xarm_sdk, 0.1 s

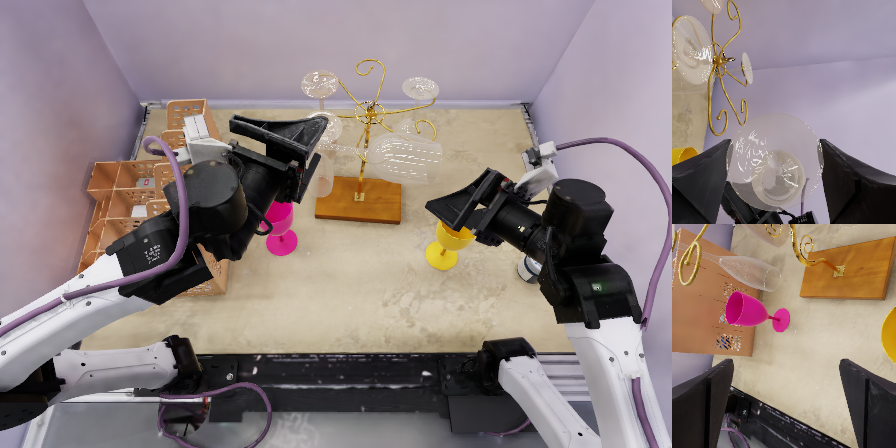R 226 -186 297, 78 51 -36, 15 -72 -68, 87. L 249 40 440, 94 -34 -6, 0 -16 99, 70. Camera -112 9 859, 48 0 -88, 0 -100 0
right.set_servo_cartesian([225.6, -186.0, 296.7, -118.0, -39.3, -38.4])
right.set_gripper_position(847)
left.set_servo_cartesian([249.3, 40.3, 440.1, 93.3, -8.8, 69.4])
left.set_gripper_position(680)

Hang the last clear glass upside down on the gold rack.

right.set_servo_cartesian([235.6, -225.0, 246.2, -141.5, -54.9, -23.5])
right.set_gripper_position(848)
left.set_servo_cartesian([231.6, 27.5, 435.2, 98.6, -27.2, 64.5])
left.set_gripper_position(504)
